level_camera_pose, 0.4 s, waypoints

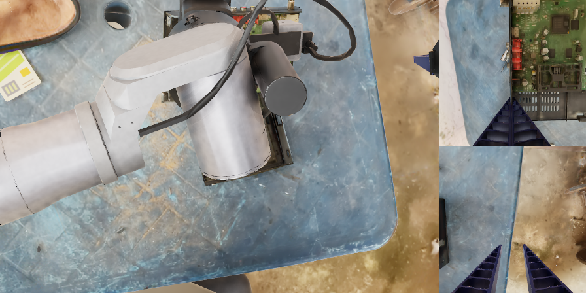R 521 727 226, -8 95 30, 96 0 27, 35. L 178 720 251, 18 82 54, 9 53 -84, 3. Camera 867, 28 95 11, 96 -28 0
R630682307492595530596500527035 L544680313518582554509553416003

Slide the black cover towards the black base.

R630682307492595530596500526036 L547677312520577561499562422000
